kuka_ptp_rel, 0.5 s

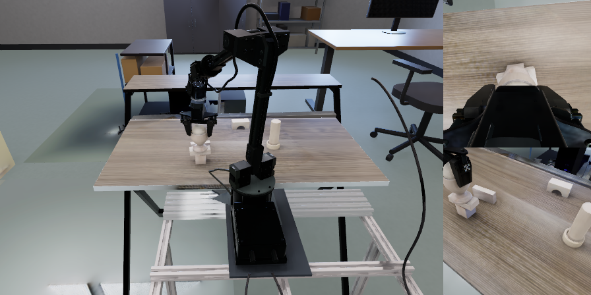R joints 27 -5 34 1 60 -148, 217 120 108, 1 2 -100, 10 99 2, 49. Camera -493 91 485, 85 -4 -52, -5 -100 0

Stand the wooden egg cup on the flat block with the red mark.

PTP_REL {A1 0.13, A2 -1.93, A3 -3.06, A4 -0.07, A5 5.03, A6 0.24}
GRIP(56.0)
